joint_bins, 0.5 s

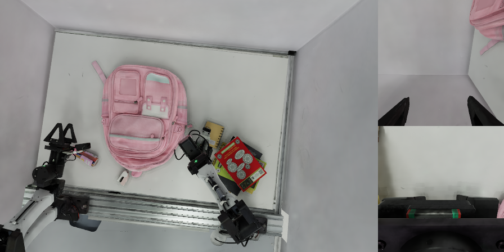R joints 41 114 71 -38 12 53, 314 -171 14, 25 -6 -97, 22 98 0, 50. L joints -7 69 10 62 -2 90, 344 361 207, 99 -10 3, 3 0 -100, 78. Camera 357 -126 1174, 4 1 -100, 10 -99 -1

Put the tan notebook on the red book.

116 144 153 123 127 115 134 128 128 128 128 128 128 212
